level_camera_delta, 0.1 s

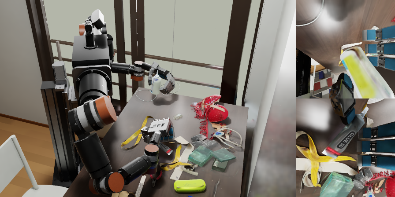R 61 1257 1398, 22 97 -12, -68 7 -73, 17, tips -99 -68 134, -93 -102 130, -63 -110 120, -38 -126 117. L 47 1152 1823, -47 57 -68, 88 33 -33, 46, tips -101 58 140, -107 128 140, -76 138 136, -42 139 125. Camera 1316, 0 56 83, 100 0 0

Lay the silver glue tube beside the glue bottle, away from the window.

R503500509500497499499t500500500i500500500 L500500500500500500499t500500500i500501500m500501500r500499500
